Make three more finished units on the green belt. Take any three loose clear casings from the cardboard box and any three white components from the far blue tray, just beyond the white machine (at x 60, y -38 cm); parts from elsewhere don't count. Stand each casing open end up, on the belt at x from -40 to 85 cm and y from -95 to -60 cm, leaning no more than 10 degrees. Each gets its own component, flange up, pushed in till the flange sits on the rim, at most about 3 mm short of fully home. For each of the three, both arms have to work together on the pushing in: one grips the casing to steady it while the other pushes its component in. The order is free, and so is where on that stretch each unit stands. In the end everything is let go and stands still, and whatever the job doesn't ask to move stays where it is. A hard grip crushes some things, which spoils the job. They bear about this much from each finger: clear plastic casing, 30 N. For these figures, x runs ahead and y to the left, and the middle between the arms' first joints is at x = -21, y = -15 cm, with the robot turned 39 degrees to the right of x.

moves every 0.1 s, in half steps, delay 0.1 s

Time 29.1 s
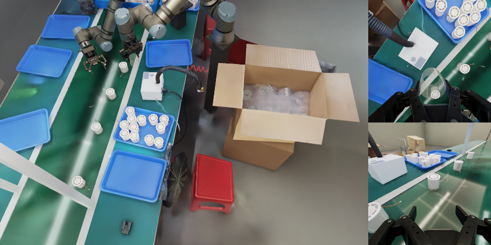C563 R350853523546548425415500448087 L412803509500600500416500445057

L299620498500504500500
L299620498
L299622498
L302624498
L320642497500502500500
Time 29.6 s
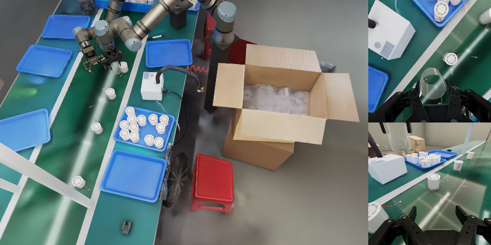C563 R350853523546548425415500448087 L381820509500600500415500447057

L339658499
L384676500
L426686501
L460664502
L482638501
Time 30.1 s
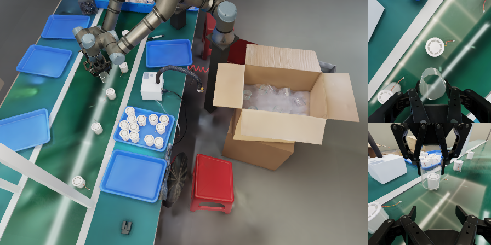C563 R350853523546548425415500448087 L359847508500600500415500447057

L492596500
L496560501
L499532501
L499516501
L500508500
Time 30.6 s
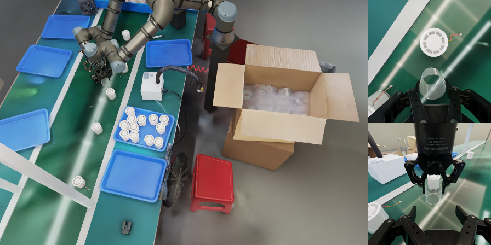C563 R350853523546548425415500448087 L358858508500600500415500447057

hold
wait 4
L500504500
L500510500
L500516500
L500520500
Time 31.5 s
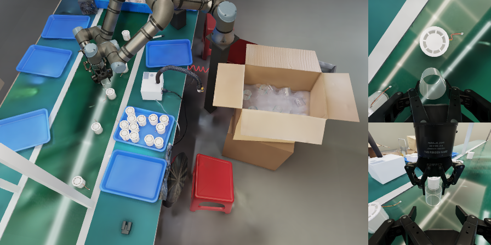C563 R350853523546548425415500448087 L358859508500600500415500447057

L500516500
L500512500
L500506500500500500512
L500504500500500500512
L500502500500500500512
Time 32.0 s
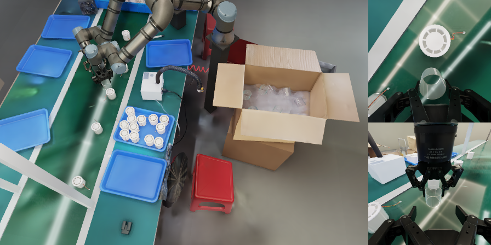C563 R350853523546548425415500448087 L358861508500600500415500447057

L500502500500500500512
L500500500500500500506
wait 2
L500472500
L500444500
L510400488
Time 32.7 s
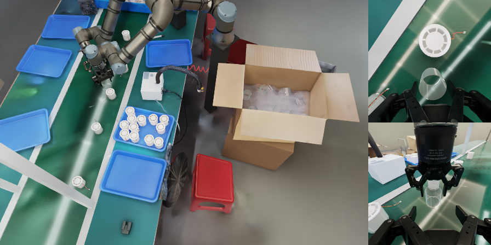C563 R350853523546548425415500448087 L358861508500600500415500447070

L523362475
L555368436500502500500
L586384402
R509510486500500500494 L612416374500504500500
R518518472500500500494 L629440355
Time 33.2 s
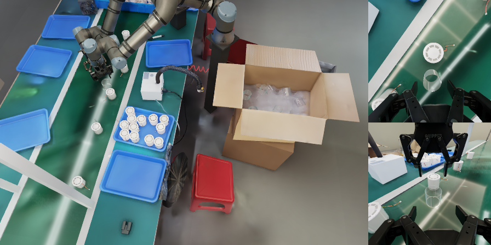C563 R350853523546548425415500448087 L363844502500600500415500448070

R526528458500500500494 L640464342
R532536447 L643482336500504500500
R537540443 L645498334
R538542441 L647512332
R538544439 L644522338500504500500
